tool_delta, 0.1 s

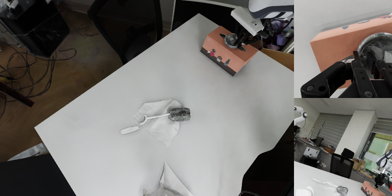R 448 573 583, -1 100 1, -44 -1 90, 20. Camera 722, 0 89 45, 100 0 0

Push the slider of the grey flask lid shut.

R500485497502499500501
